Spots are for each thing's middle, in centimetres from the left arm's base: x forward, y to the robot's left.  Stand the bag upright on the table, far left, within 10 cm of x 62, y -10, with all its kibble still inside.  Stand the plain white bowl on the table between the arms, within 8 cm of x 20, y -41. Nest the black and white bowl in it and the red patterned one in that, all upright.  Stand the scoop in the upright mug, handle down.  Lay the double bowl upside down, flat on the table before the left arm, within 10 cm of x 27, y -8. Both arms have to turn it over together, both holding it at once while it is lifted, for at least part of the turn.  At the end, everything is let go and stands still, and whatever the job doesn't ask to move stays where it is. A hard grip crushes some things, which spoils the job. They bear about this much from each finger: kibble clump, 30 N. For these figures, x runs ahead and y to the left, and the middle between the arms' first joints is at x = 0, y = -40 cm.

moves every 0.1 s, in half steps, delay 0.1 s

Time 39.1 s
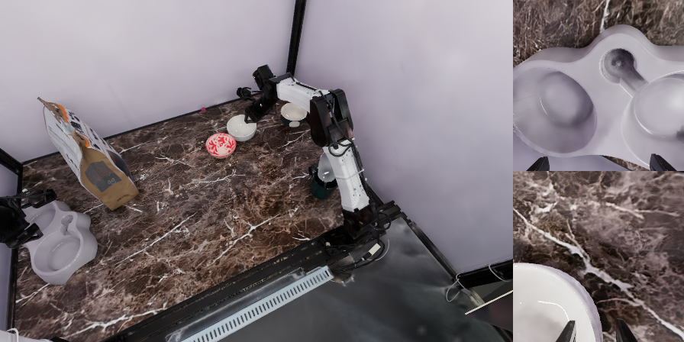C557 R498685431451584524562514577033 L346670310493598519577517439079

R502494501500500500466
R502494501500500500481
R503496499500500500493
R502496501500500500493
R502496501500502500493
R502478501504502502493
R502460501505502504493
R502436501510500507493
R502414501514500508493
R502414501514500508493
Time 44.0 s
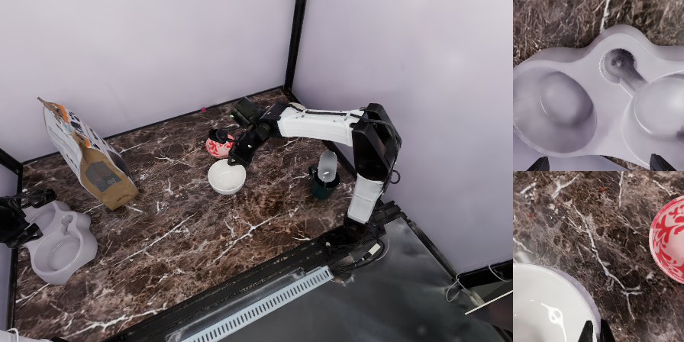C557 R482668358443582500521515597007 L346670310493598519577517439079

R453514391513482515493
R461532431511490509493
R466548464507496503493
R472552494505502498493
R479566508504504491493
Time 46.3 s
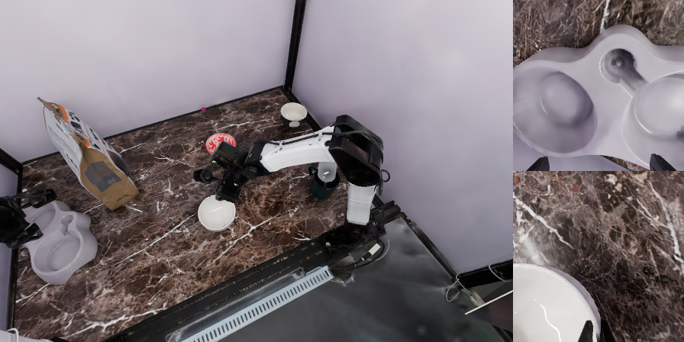C557 R473684342446584496512513598008 L346670310493598519577517439079

R502502501500500500514
R504504500
R505504498
R505504498
R505504498
R505504498
R515484500499500502500
R526464501502502505500
R546432506505506513500
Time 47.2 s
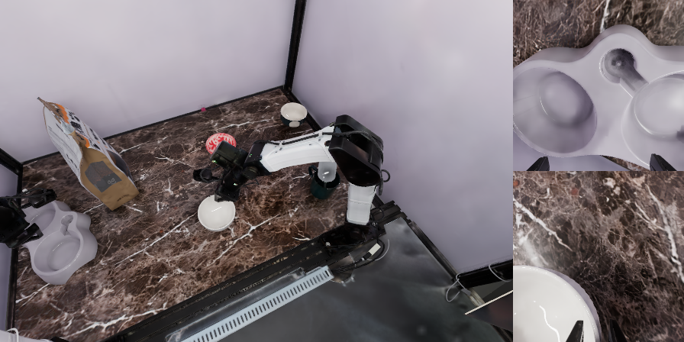C557 R473684343445583497513512598021 L346670310493598519577517439079

R564402510507508519500
R580392541511518520500
R588402567510526516500
R604440600507536503500
R615472619504544491500
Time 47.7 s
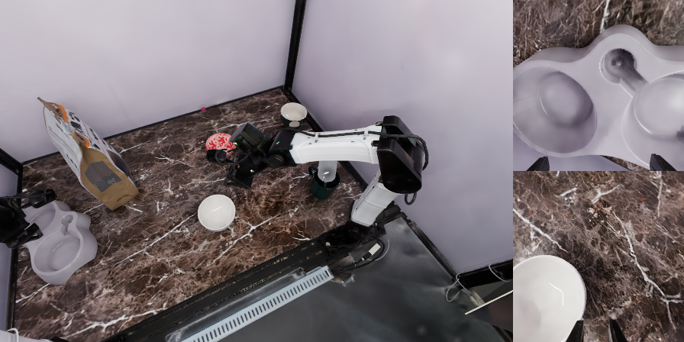C557 R484664352433574509523508597021 L346670310493598519577517439079

R618490631502548486512
R620494632503550484512
R615486634506550487508
R611474637509550489500
R603466644510550492500
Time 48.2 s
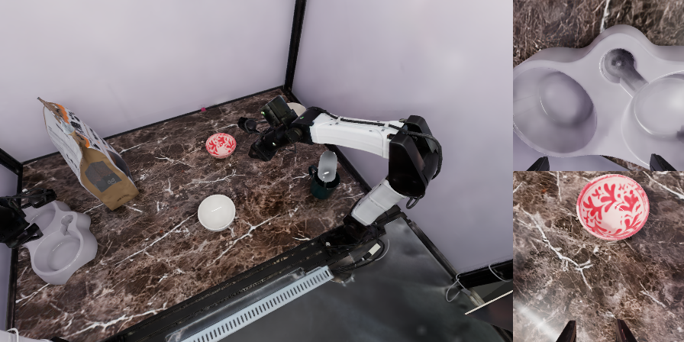C557 R506663379446578532556504583033 L346670310493598519577517439079

R602470646510548492500
R601486645508548488500
R603500644504548486500
R599508638503546488500
R594508636504544491500
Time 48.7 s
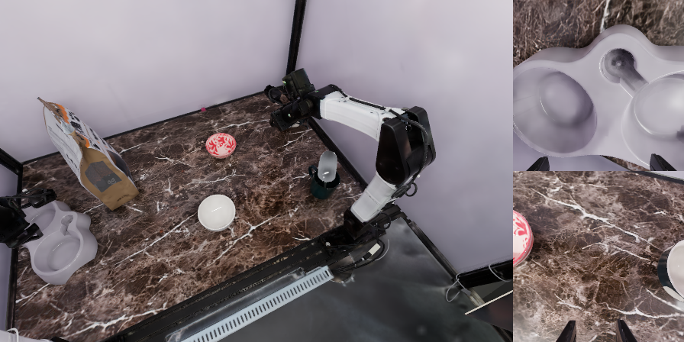C557 R525659409464577552579496561033 L346670310493598519577517439079

R572526617502536492500
R548538601501528494500
R523544570497518497500
R506538549498512499500
R501514531500508500500
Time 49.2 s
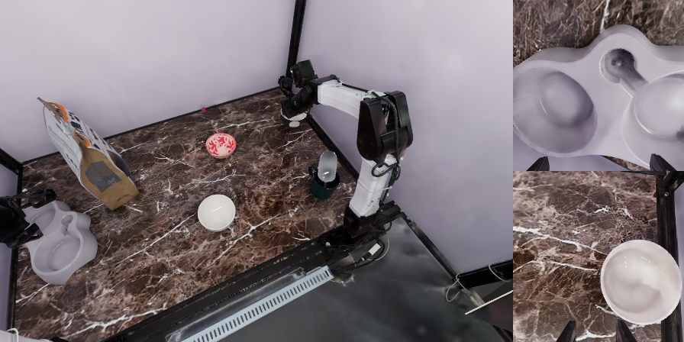C557 R535669425477581554588493548033 L346670310493598519577517439079

R503494523504506502500
R502484519505506503500
R503486512505506503500
R502488510505506503500
R502488510505504503500
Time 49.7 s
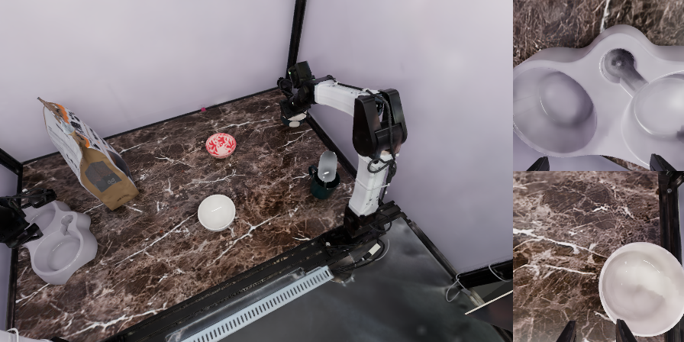C557 R535669427478581555588493547033 L346670310493598519577517439079

R502490510504504502500
R501492507
R500492504
R501496503
hold
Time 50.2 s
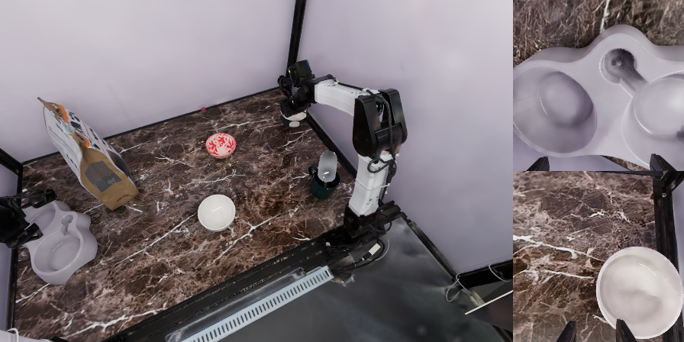C557 R535668428478580556589493545033 L346670310493598519577517439079

hold
R498520510496500498500
R495542520495500497500
R491570533489500495500
R492596536485502493500
R494590532485500493500
R495572526489500495500
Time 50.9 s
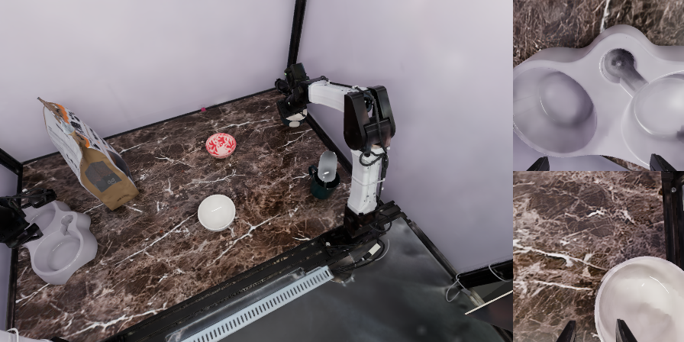C557 R533680433480583552589493545033 L346670310493598519577517439079

R497536516495500497500
R498514508
R502504501
R501506498
R501506498
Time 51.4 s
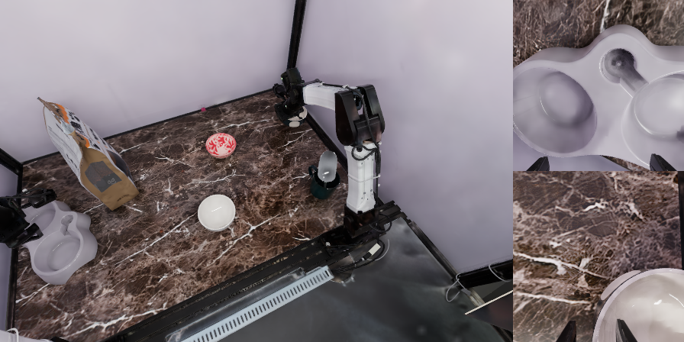C557 R532684435481584550589493545033 L346670310493598519577517439079

R501506498
R501506498
R501504498
R501504498498500499467
R501506498498500499467
R501506498498500499481
R501504498498500499494
R501504498498500499494
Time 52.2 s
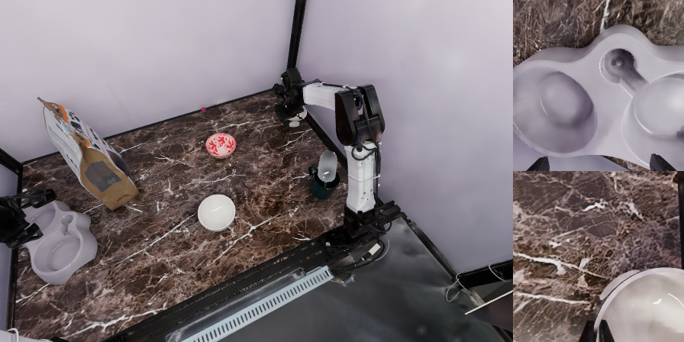C557 R532684436481584550589493545007 L346670310493598519577517439079

R501504498498500499494
R501486498502500501494
R502468496505500503494
R502446496509500504494
R502422496515500507494
R502422496515500507494
R502424496513500506494
R501430498513500506494
R501442498511500505494
R499444497511500505494
R498444499511500505494
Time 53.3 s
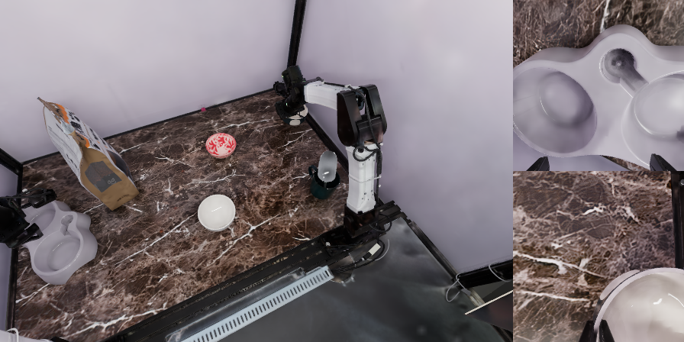C557 R533681435481584551589493545007 L346670310493598519577517439079

R500446500511500505494
R498458499509500504494
R498478499
hold
R498514499
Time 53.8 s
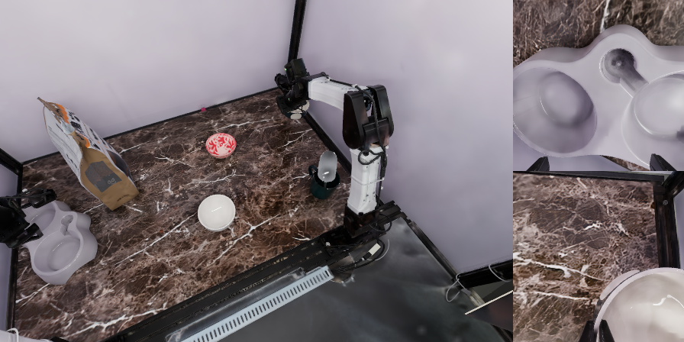C557 R533672435479580556589493544007 L346670310493598519577517439079

R498514499
R499512502
R498510504
R498508504
R497508503
R498508504
R498508504
R498508504
R498508504
R499508502
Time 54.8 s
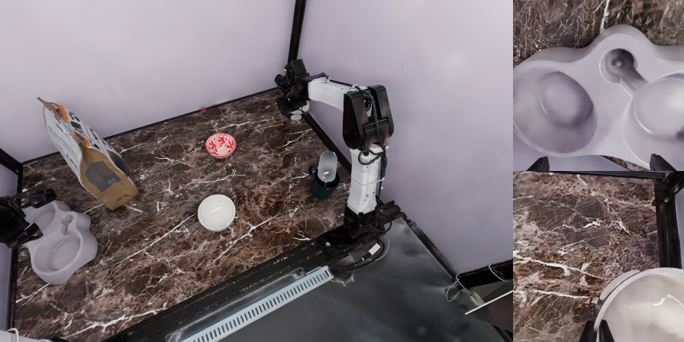C557 R533673435479581555589493544007 L346670310493598519577517439079

R499504502
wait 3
R489494482500496500494
R478490461500490500494
R460482424500484500494
R440466391499476502494
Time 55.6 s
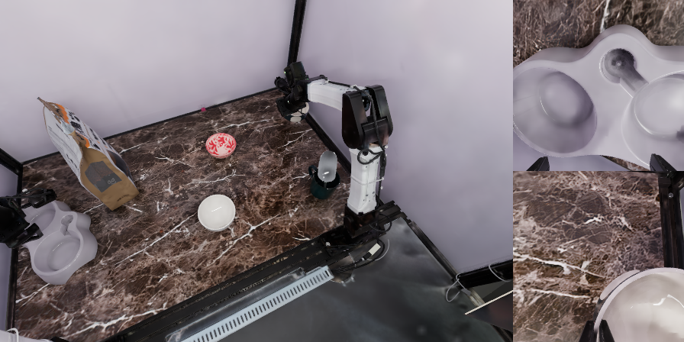C557 R532678432479583552589493546007 L346670310493598519577517439079

R418434363505468504494
R407410354509464509494
R410412346509464509494
R415426340507464508494
R421444336504464506494
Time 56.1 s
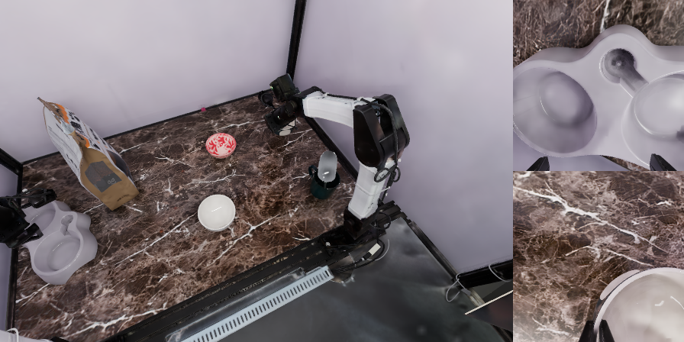C557 R515669405465581548576494565007 L346670310493598519577517439079

R425454332501464503494
R430456331501464503494
R434458331499464502494
R443462333500464500494
R447466333499466497494
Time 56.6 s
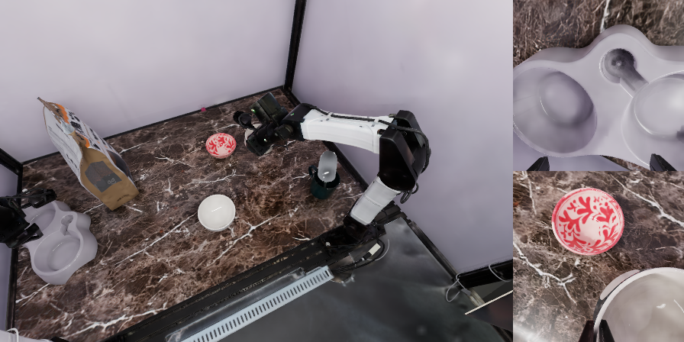C557 R496661373449578536554497584007 L346670310493598519577517439079

R451470334502466496494
R452474335502466496494
R453470340504466502494
R448464344506468507494
R446462354507472514494
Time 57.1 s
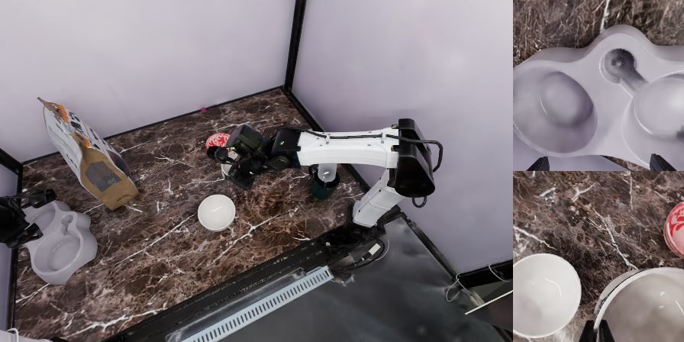C557 R483659340441579519528498596007 L346670310493598519577517439079

R440460362509474519494
R441480398507482519494
R442500425507490514494
R455522464505498504494
R466530487505502498494
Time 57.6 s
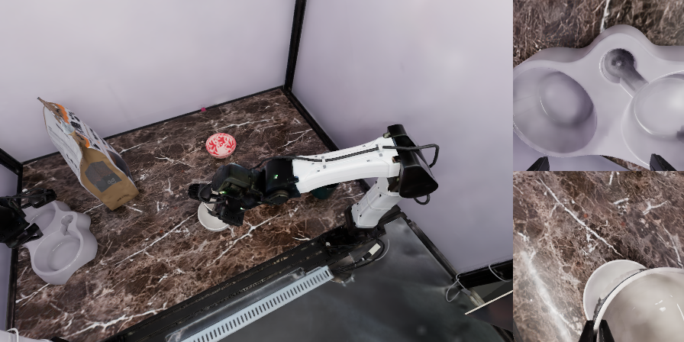C557 R474662317436576509511498599007 L346670310493598519577517439079

R478510499506504501494
R482490505506504505494
R485476504505504509494
R486474502505504509494
R488476503506504507494
